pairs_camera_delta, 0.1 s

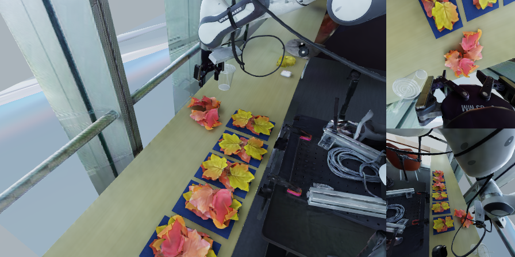R 69 -202 1021, -1 75 67, -79 41 -46, 90. Camera 682, 0 -73 -68

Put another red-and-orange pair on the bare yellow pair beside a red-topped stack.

position x=+19 y=+0 z=+2 rotation rx=+0.9 ry=+10.6 rz=+11.4 grip=+1
